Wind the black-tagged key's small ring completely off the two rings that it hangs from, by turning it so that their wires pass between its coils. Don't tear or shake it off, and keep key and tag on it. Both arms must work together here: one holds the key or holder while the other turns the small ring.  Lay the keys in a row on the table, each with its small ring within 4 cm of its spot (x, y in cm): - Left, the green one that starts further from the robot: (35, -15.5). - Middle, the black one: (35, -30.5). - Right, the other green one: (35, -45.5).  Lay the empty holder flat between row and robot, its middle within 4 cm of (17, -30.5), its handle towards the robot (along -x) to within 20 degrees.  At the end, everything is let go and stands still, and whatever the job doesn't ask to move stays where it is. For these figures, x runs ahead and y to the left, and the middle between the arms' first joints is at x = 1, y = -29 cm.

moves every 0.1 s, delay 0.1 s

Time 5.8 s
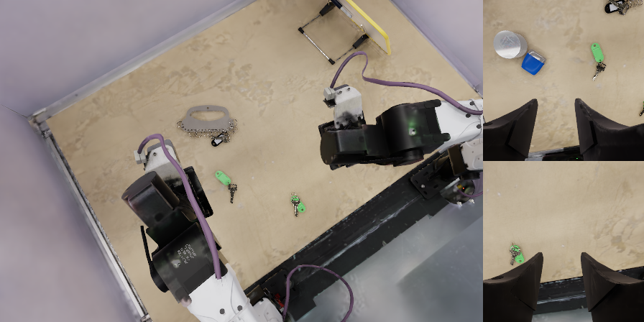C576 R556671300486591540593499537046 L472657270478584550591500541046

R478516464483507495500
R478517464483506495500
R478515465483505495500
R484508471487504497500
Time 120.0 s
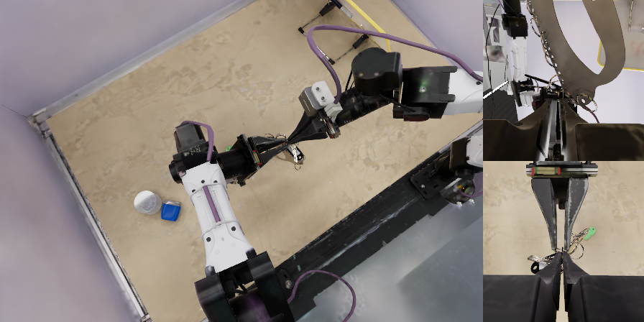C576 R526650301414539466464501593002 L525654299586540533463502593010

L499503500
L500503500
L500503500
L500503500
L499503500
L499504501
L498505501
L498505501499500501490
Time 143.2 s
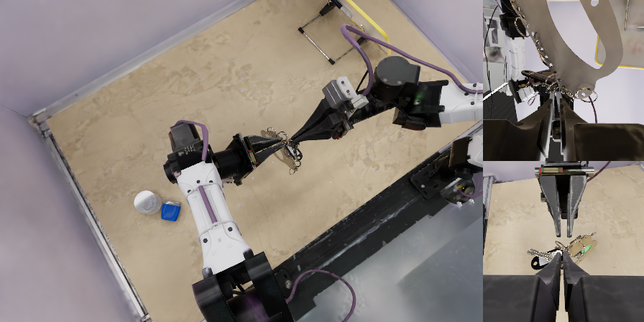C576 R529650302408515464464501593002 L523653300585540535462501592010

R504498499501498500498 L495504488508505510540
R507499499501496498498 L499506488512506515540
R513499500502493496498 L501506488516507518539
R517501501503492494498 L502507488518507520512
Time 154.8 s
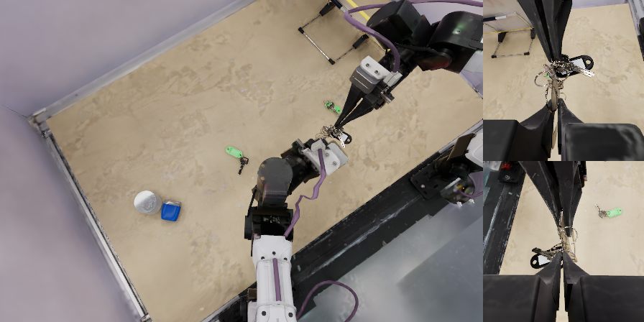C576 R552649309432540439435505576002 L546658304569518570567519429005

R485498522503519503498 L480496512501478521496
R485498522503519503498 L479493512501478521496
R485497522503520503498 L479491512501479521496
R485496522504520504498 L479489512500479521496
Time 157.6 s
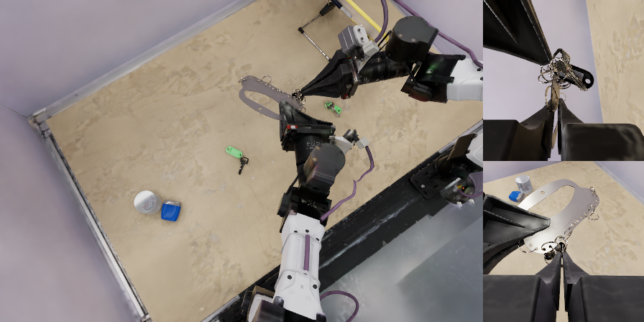C576 R535649329402515486486502599002 L527651323498523597490597477005

R497497504501505504498 L498489500505500501496
R498498503501505503498 L498489500505500501496
R498498502501504503498 L498491500504500501496
R498498501501503502498 L498494500503500501496
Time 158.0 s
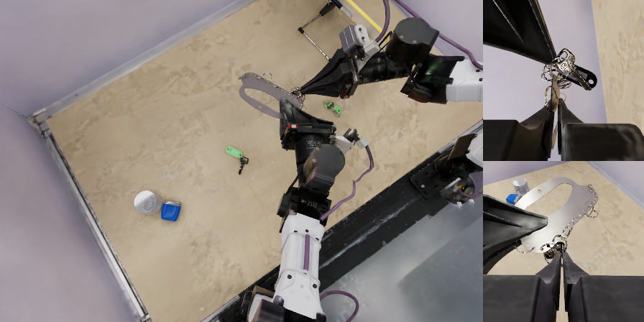C576 R535648330402513488489502599002 L527649324498519598488597480005

R498496502 L497497499
R499497502 L498498499
hold
hold
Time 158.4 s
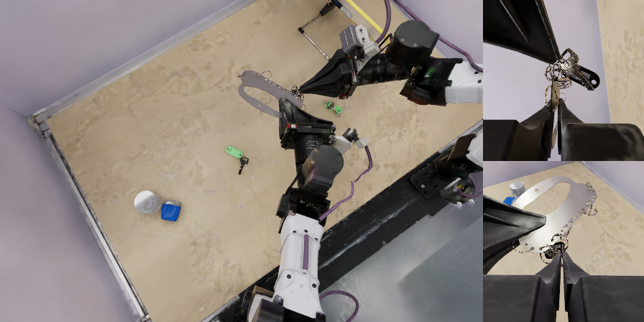C576 R534648330401512491491501600002 L526648324498517598487598482005

hold
hold
hold
hold
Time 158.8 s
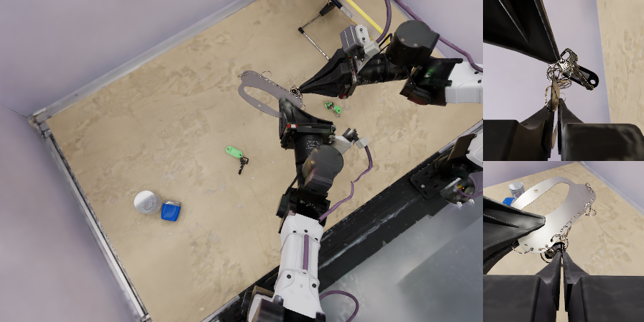C576 R534648330401512491491501600002 L526648324498517598487598482005

hold
hold
hold
hold
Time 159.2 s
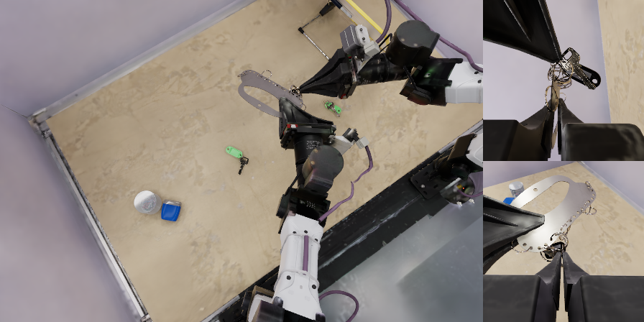C576 R534648330401512491491501600002 L526648323498517599487598483005

hold
hold
hold
hold
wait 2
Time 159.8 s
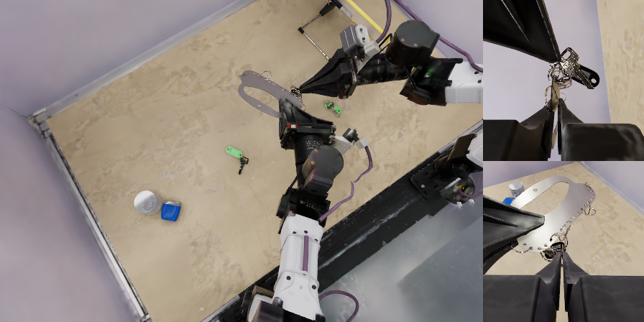C576 R534648330401512491491501600002 L526648323498518598487598482005

hold
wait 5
R500499500500500503498 L503498501501496500496
R501499500500500506498 L505496501502492500496
R501499500500500509498 L508494502503489500496
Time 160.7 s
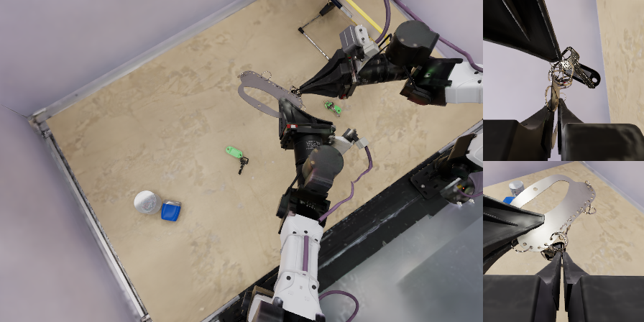C576 R534648330401512491491501600002 L526648323497518598487598482005

R501498501499500511498 L509494504503487500496
R499496503499500510498 L504496504503488499496
R498495501498499509498 L504495504503490499496
R498495500498498508498 L505493504503491499496
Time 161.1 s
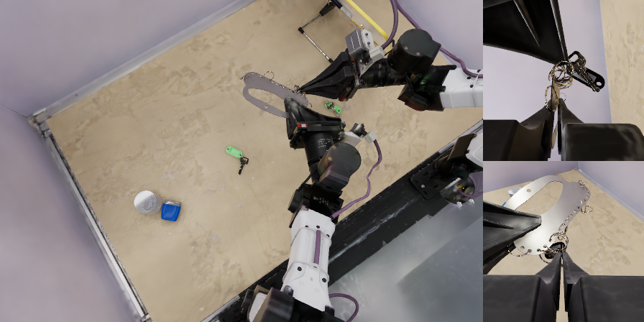C576 R535649331400504492492500600002 L529647323487517598486597482005

R499496499498498507498 L508493504503493499496
R500498498498498506498 L510495504502494499496
R500501497497498505498 L512496504501495499496
R500503497497498504498 L513497504501495499496
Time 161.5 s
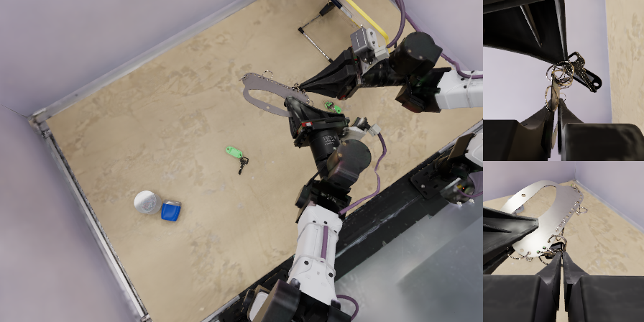C576 R534647331400498493493498600002 L529646323479515597486597482005

R500504497497498503498 L512498505501497499496
R499505496496497501498 L511500505
R499505496496497500498 L511499505502501497496
R499505496496497500498 L511499505502502497496
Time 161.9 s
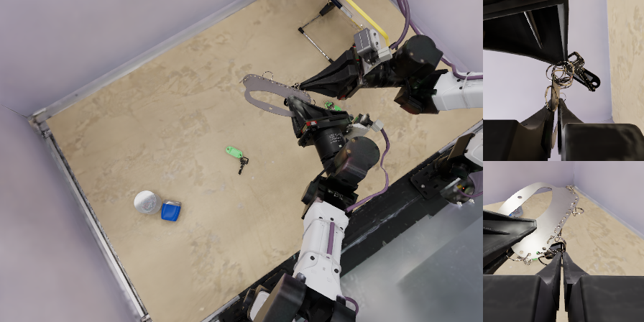C576 R534647332400494493493497600002 L530645323474515595485597481005

R500504496497497499498 L511499505502502497496
R500504496497498499498 L511499505502503497496
R500504496498498499498 L511499505502503497496
R500503495 L510498504502503498496
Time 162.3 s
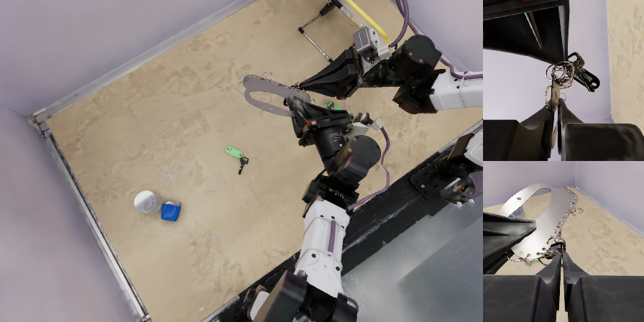C576 R534647332400493493493500600002 L530646324473515595486597480005

R499502495 L509497503502504498496
R499501495 L509495503502504498496
R499500494 L508495503502504498496
R499500495 L508495503502504498496
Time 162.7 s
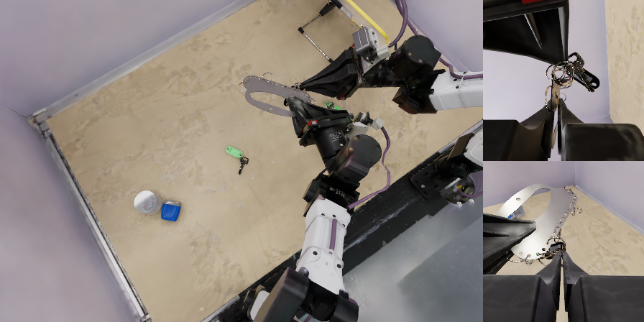C576 R535648332400494493493500600002 L530646324472516595486597480005

R499500495 L507495503502504498496
R499500495 L507495503502504499496
R499500494 L507495503502504499496
R499500494 L507495503502504499496
R499500494 L507495503502504499496
R499500495 L507495503502504499496
R499500495 L507495503502504499496
R499500494 L507495503502504499496
R499500494 L506495503502504499496
R499500495 L506495503502504499496
R499501495 L505497499500501500496
R499501495500498501498 L503499495499498502496
R499501495 L503499495499498502496
R499501496500498502498 L502502494497496503496
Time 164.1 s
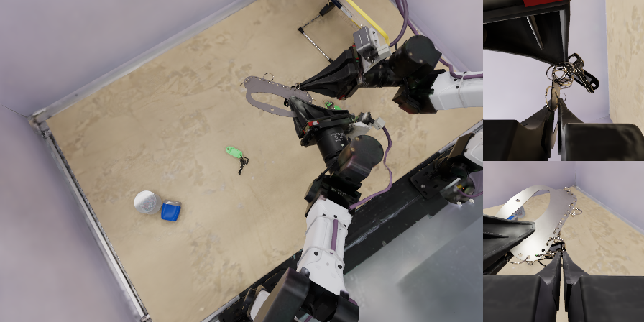C576 R535647332401493492492501600002 L530646323471515594487597480005

R499502498 L501505495496496504496
R499502499500500502498 L501507495496495504496
L502507496494491503496
R500500500499501503498 L504506496492486502496
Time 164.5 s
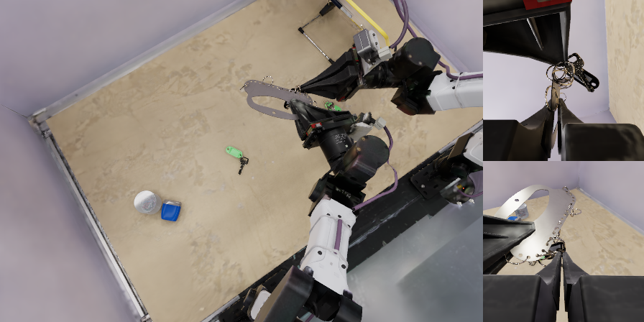C576 R535648331401491490490500600002 L531647322466516593485596478005

R500498501499501504498 L504505496490481501496
R500498501499501504498 L505506496490479500496
R500499500498500503499 L503508495492485499496
L501508495495492499496
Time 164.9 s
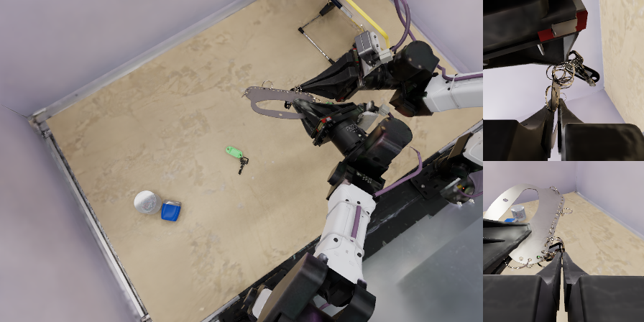C576 R535648331401488492492499600001 L532646322449521584488594468005

R500498497 L500508494498497498496
R500496498 L500506496
R500495499 L499504496
R499494500 L499504497
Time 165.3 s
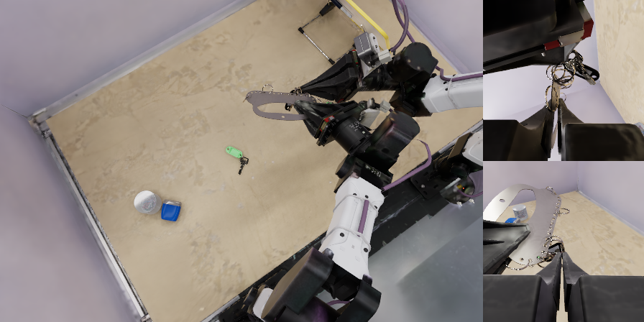C576 R535649331401489491491501600001 L533647322447524581490593466005

R499494500 L499504497
R499494500 L499504497
R499494500 L499503497
R499494500 L499504497
R499494500 L499504497
R499494500 L499504498
R499494500 L499503498
R499494500 L499503498
R499494500 L499503497
R499494500 L499501498
R499494500 L498498499
R499494500 L497496501500498500496
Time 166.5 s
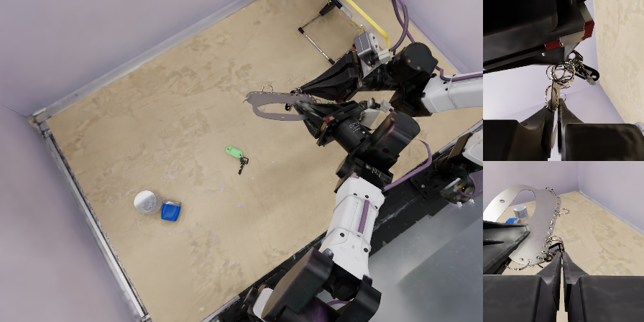C576 R535649331401489491491501600002 L533647322446524581491594466005

R499494500 L495495502500497499496
R499495500 L496496501
R499497500 L496498501
L496499501
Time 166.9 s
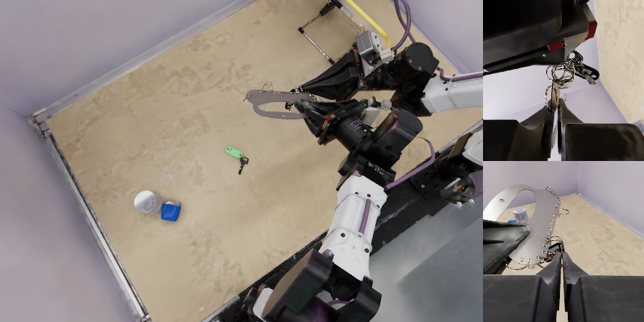C576 R535648331401487491491501600002 L533646322446525580490593465005

L496500501
L496500501
L496500501
L496500501
L496500501
L496500501
L496500501
L496500501
L496500501
L496500501
L494502501
L491503500
L490506500
L489508499
L489508499
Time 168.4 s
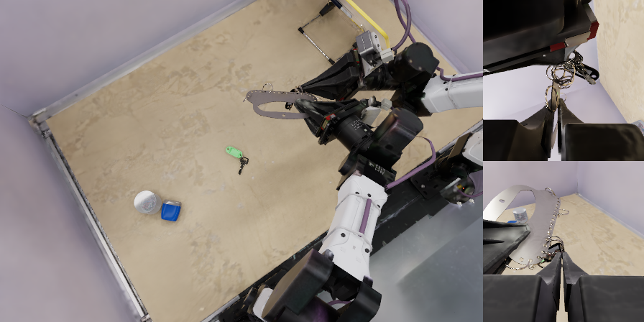C576 R535648331401487491491501600002 L533646322446525580491593465005

L490508499
L490507499
L490507499
L490507499
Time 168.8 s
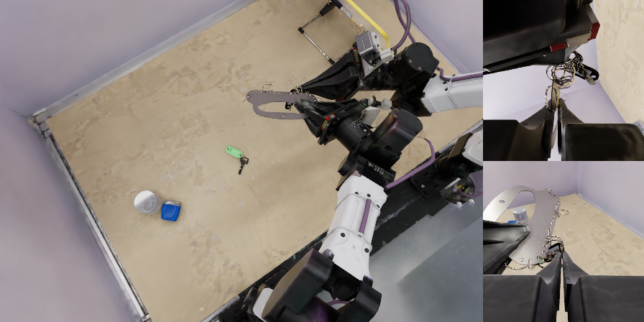C576 R535648331401487491491501600002 L533646322446525580491593465005

L490507499
L490507499
L490507499
R499498499 L490507499
L490507499
L490507499
L490507499
L490507499
L487509499
L485511498
R499498499 L485511498
R499498499 L486510498
R500496499 L487508497
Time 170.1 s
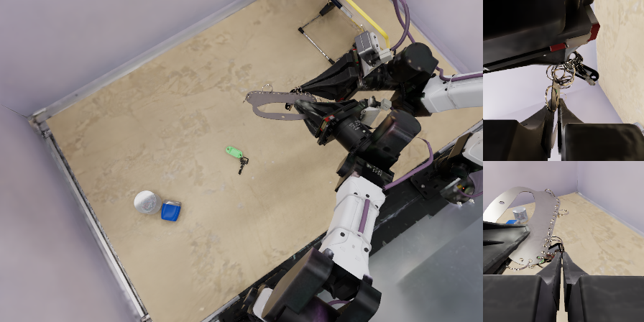C576 R535649331401488492491501600002 L533647322446524581492594467005

R500496499 L487508497
R500496499 L487508497
R500496499 L487508497
R500496499 L487508497
R500496499 L487508497
R500496499 L487508497
R500496499 L487508497
R500496499 L487508497
R500496499 L487508498
R500496499 L487508497
R500496499 L487507497
R500496499 L491503498497502501496
R500496499 L494500499496505501496
R500496499 L494499499496505501496
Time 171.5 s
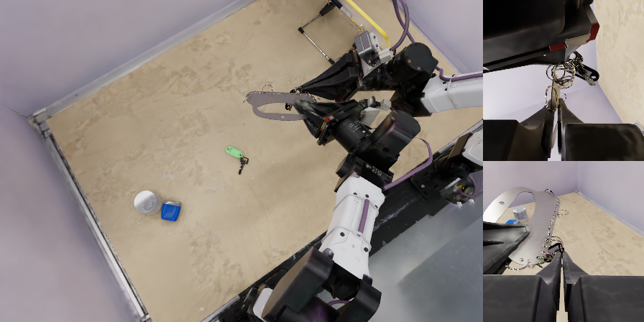C576 R535649331401488492492501600002 L532647322446524581492594467005

R500496498 L496499499496507501496
R500497498 L499499499496508500496
R500497498 L502500500495509500496
R500498498 L501500500496515499496
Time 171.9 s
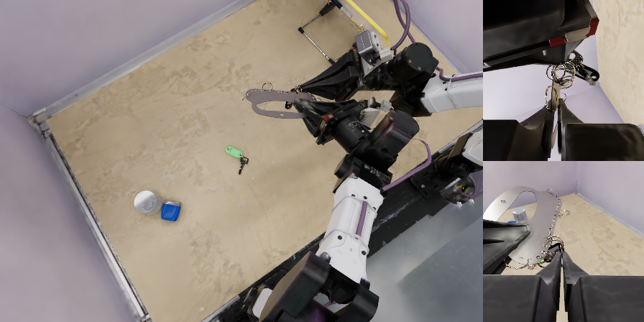C576 R535648331401487492492502600002 L532646322449525582491593466005

R500499498 L500501501495522499496
R500499498 L500502501496528498496
L500502502496531498496
R501499502 L499503504497530498496
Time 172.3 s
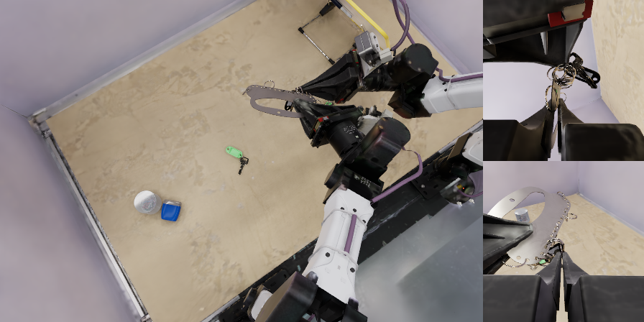C576 R534648330401487491491503600002 L532646322464529588489593465005

R501498503 L498503504497530499496
R501498503 L498503502498522500496
R501498503 L499502501499515501496
R501497502 L499502500500508502496
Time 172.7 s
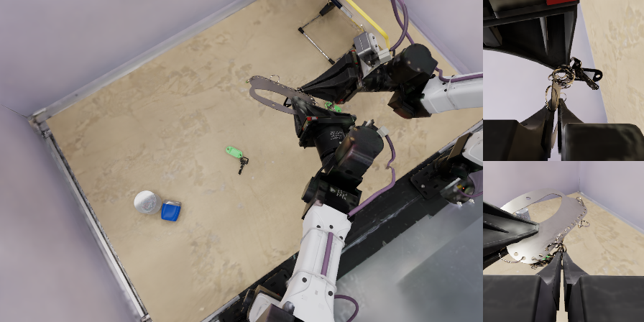C576 R534649330401488491491503600002 L532646323487533593485592465005

R501496502 L497502499500505502496
R501496502 L497501498500504502496
R501496502 L496501498501503502496
R500496501 L496501498
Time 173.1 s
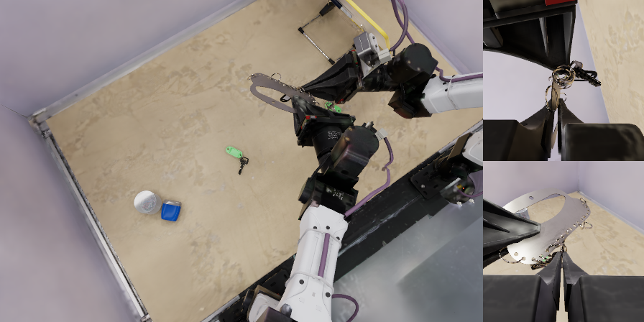C576 R534649330401488491491503600002 L532646324491533594483592465005

R500497501 L497502498
R500497502 L497502498
R500497502 L497502498
R500497502 L497502498
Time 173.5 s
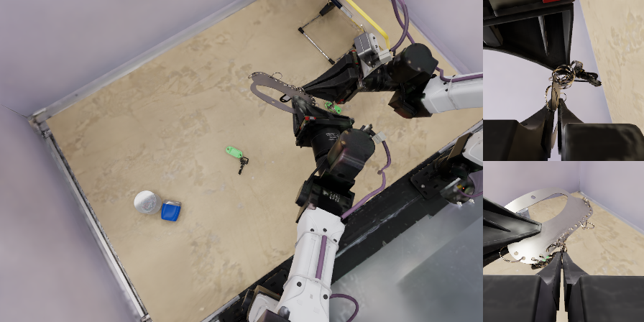C576 R535649330401488491490502599002 L532646323493532594481593467005

R500497503 L497502499
R500497503 L497502499
R500497503 L496503497500499501496
R500497502 L495504495501499502496
R500497503 L493505495502497502496
R500497504 L491504496501495503496
R499497505501503501498 L491504497500494502496
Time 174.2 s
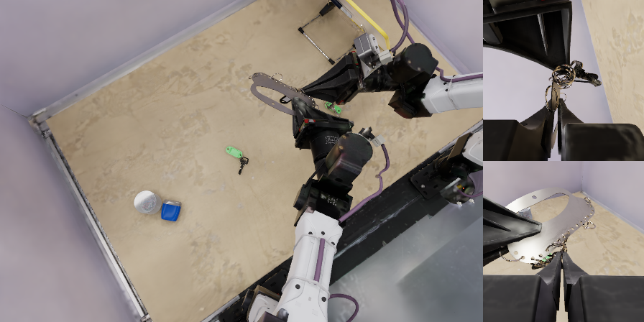C576 R535649329401488489489502599002 L532646322494530595481593469005

R499497505501503501498 L491504497499494503496
R499497504 L491504497499494503496
R500498503 L491504497499494503496
R500498503 L491505497499494503496
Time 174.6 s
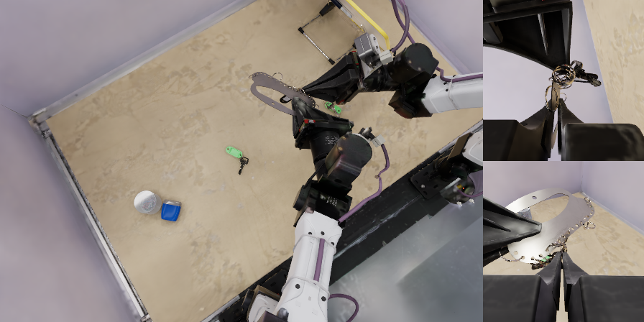C576 R535649329401488489489501599002 L532646323494529596481594470005

R500499503 L491505497499494503496
R499500503 L492506497498495502496
R499500502 L492506497498495502496
R499501502 L494506498498496502496
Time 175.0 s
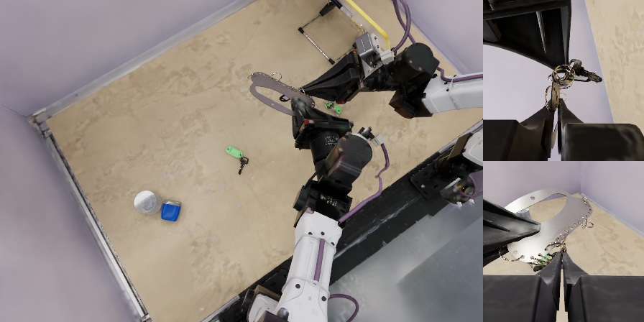C576 R535648330401487490489501599002 L532646322493528596481594471005

L496506499498497502496
L498506499
L499506500
L500506500
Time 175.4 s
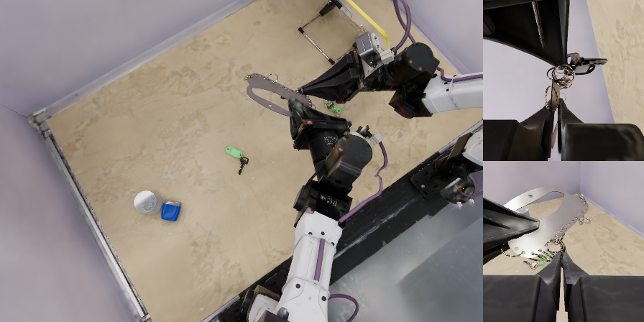C576 R535648330401487490490501599002 L530646322489528595481594471005

R500502501 L500505500
L500505500
L500504500
L500503500
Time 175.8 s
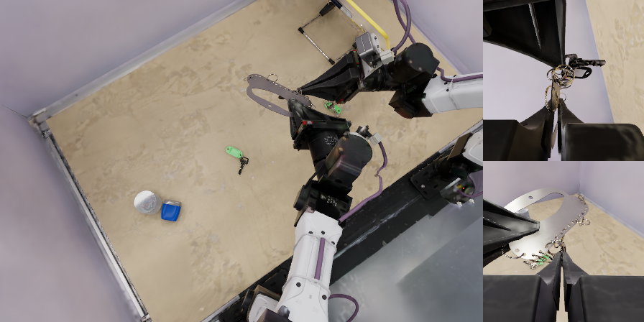C576 R535648330401487490490501599002 L530646322489528595481593470005

L500503499
L500502499
L500503499
L500503499
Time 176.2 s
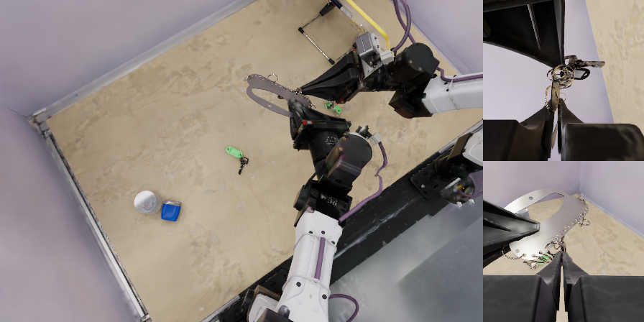C576 R534648330401487490490501599002 L530647322489529595481593470005

L500502499
L500502499
L500502500
L500502499
L500502500
L500502500
hold
L500502499500496500496
L500502498501492500496
L500502497502487500496
L501501497503485500496
R501497502 L501499498505482499496
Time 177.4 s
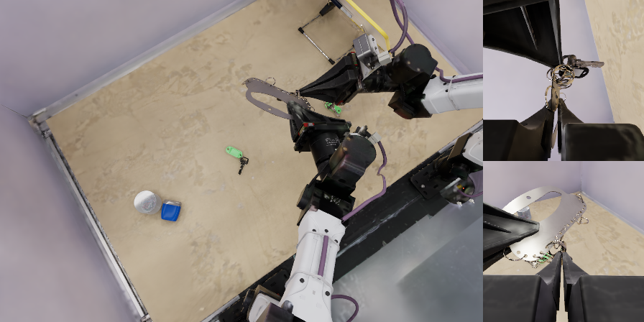C576 R534649329401489490489502599002 L530648321482529594480593468005

R501495502 L501497498506479498496
R501495502 L500497499507477498496
R501495502 L500496499508476498496
R501495501 L499497498508476498496
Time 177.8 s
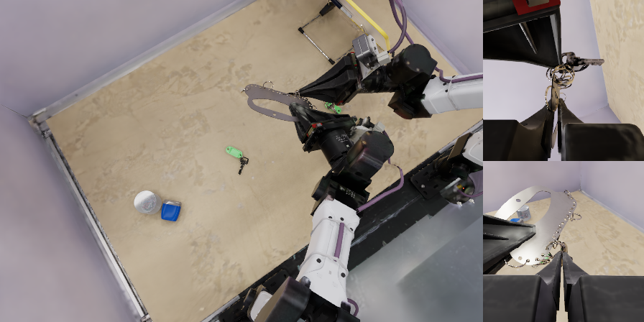C576 R534649329401489490490502599002 L531649321465525590483593467005

R501495499 L499497497508476498496
R500495498 L498496497507482497496
R500496498 L497496497506488497496
R500496497 L497496497505492497496
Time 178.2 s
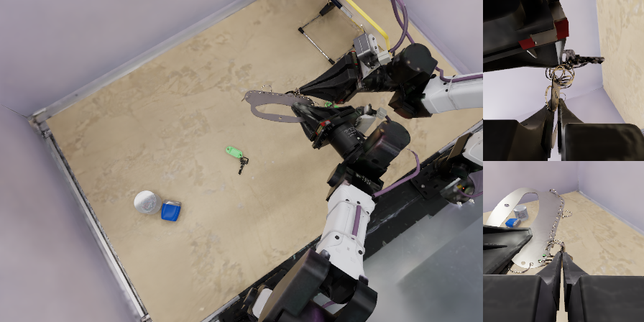C576 R534649330401489491491501600002 L532649321450521584487594469005

R500497497 L497496498504494497496
R500497497 L497497498504494498496
R500498498 L497497498503495498496
R500499498 L498498498503496499496
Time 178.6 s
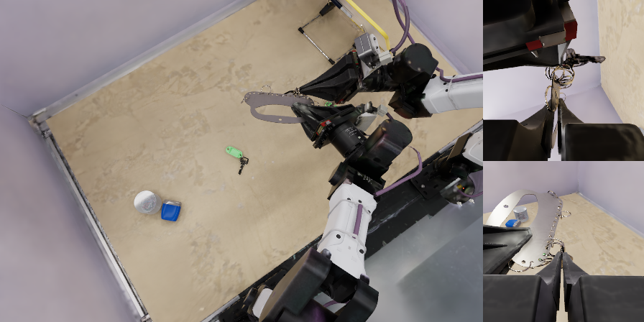C576 R534649330401488491491500600002 L532648321448520583489595470005

R500499498 L498499499502497499496
L498499499
L498499500
L498499500
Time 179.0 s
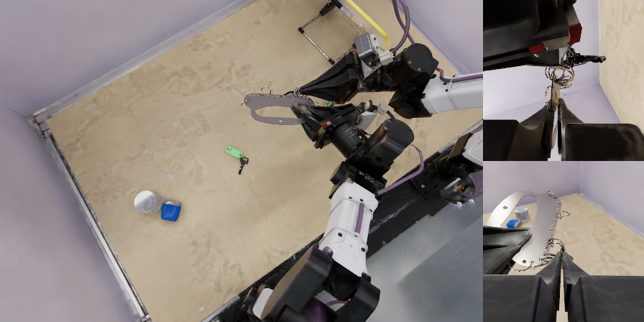C576 R534648330401488490490500600002 L532648321446519582491595472005

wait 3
L497500499499499499496
L495501498499497498496
L495502498498497498496
L495502498498498499496
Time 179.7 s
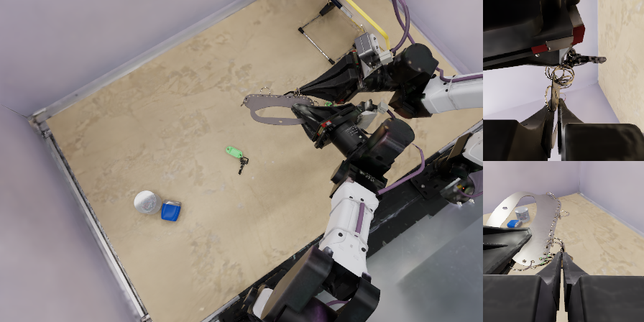C576 R534648330401487490490501599002 L531648320445520581492596472005

L496502499
L497501500
L497501500
L497501500
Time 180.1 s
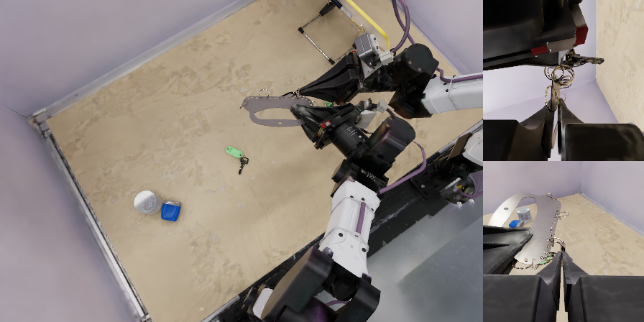C576 R534648329401487489489501599002 L531648320444520580494596472005

L497501500
L498501500
hold
R500499502
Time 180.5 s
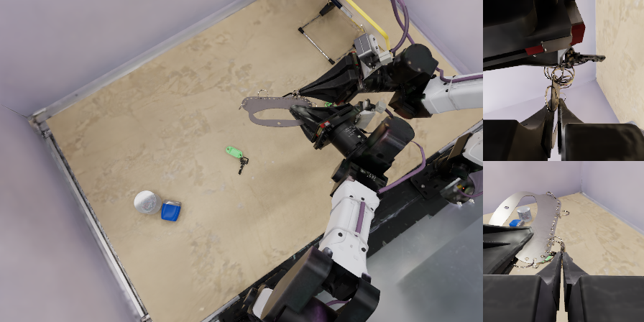C576 R534649329401488489489502599002 L530648320444521580493595470005

R500499502
R500499502
R500499502
R500499502
R500498502
R500498502
R500498502 L498500499
R500499502 L495501498
